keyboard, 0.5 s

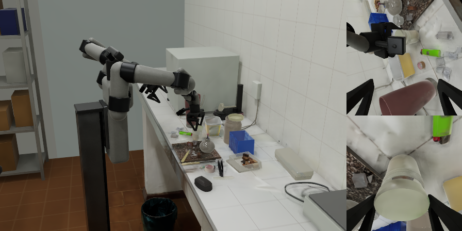R 134 733 1822, 15 99 -7, 43 0 90, 61. L -63 591 1937, 67 59 -45, -54 80 26, 78. Camera 814, 0 34 94, 100 0 0

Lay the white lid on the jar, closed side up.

R> d1 f2 x6
